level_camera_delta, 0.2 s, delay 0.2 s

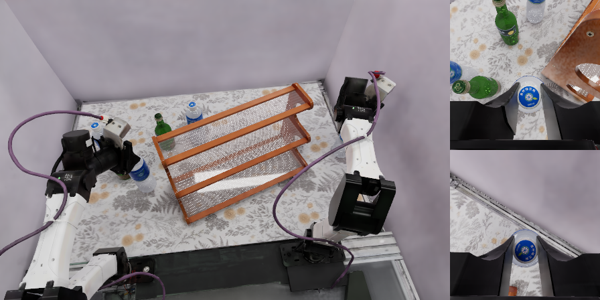R 428 715 577, 69 51 51, 60 -1 -80, 29. L -295 712 442, 41 52 75, 88 -1 -48, 29. Camera 953, -2 84 54, 100 2 0

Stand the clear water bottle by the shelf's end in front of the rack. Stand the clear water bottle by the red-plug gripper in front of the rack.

R474494468501482500471 L542489428499514500471
